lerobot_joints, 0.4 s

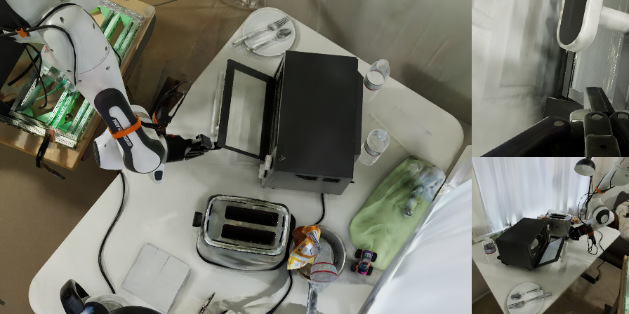R joints -38 15 6 -145 99 125 -68, 488 -103 111, 70 54 -47, 38 28 88, 0. Camera 719 -508 1449, -12 28 -95, 92 38 0
{"j1.pos": -38.0, "j2.pos": 15.2, "j3.pos": 5.6, "j4.pos": -144.7, "j5.pos": 98.8, "j6.pos": 125.1, "j7.pos": -67.7, "grip.pos": 0}

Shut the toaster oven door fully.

{"j1.pos": -30.3, "j2.pos": 9.2, "j3.pos": 10.5, "j4.pos": -139.1, "j5.pos": 94.4, "j6.pos": 138.1, "j7.pos": -50.4, "grip.pos": 0}
